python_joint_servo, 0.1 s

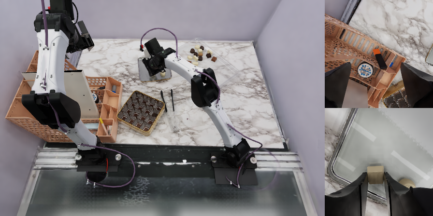R joints 39 150 137 -40 0 -1, 483 82 29, 46 38 -81, 64 -77 0, 25. L joints 4 94 110 -68 -16 -20, 373 377 292, 55 33 -77, 52 -86 0, 86. Camera -189 15 839, 48 1 -88, 2 -100 0
right.servo_j([0.686, 2.626, 2.398, -0.705, -0.004, -0.023])
right.gripper.move(0.025)
left.servo_j([0.074, 1.648, 1.917, -1.187, -0.279, -0.352])
left.gripper.move(0.086)

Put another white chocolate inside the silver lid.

right.servo_j([0.686, 2.629, 2.402, -0.710, -0.005, -0.025])
right.gripper.move(0.000)
